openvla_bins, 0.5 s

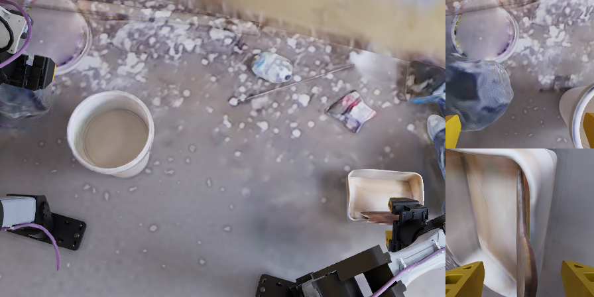R 375 157 1225, -19 -19 96, -2 98 18, 55. L -392 -170 1084, 13 -19 97, 96 28 -7, 93. Camera 1303, 0 -28 -96

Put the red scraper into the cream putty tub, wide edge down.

132 131 97 127 127 128 153 128 128 128 128 128 128 255
